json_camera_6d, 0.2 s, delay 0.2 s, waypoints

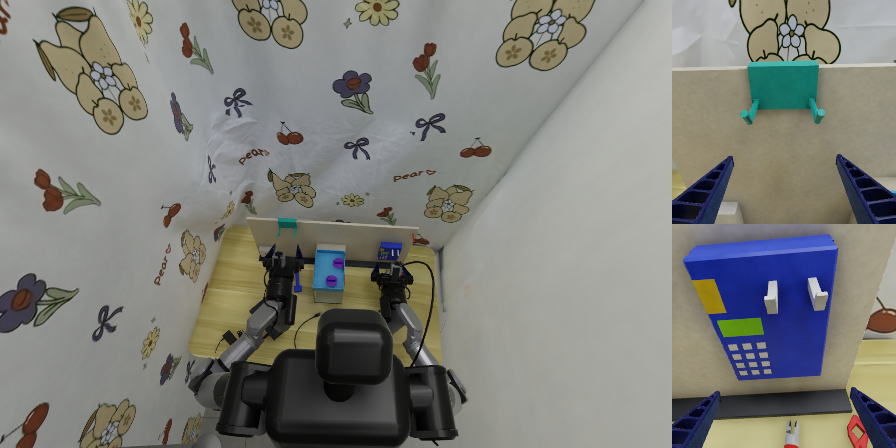R 227 174 1430, 4 -62 79, 100 9 2, 103. L -189 85 1298, 4 -81 59, 100 5 0, 85. Camera 1413, 2 -52 -85
{"right": {"position": [0.227, 0.174, 1.430], "rotation": [0.084, -0.782, -0.617, 0.996, 0.088, 0.024], "gripper": 0.103}, "left": {"position": [-0.189, 0.085, 1.298], "rotation": [0.031, -0.587, -0.809, 0.999, 0.049, 0.003], "gripper": 0.085}}

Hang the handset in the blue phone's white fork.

{"right": {"position": [0.229, 0.176, 1.413], "rotation": [0.177, -0.852, -0.492, 0.984, 0.168, 0.064], "gripper": 0.103}, "left": {"position": [-0.182, 0.137, 1.325], "rotation": [0.030, -0.641, -0.767, 0.999, 0.040, 0.005], "gripper": 0.086}}
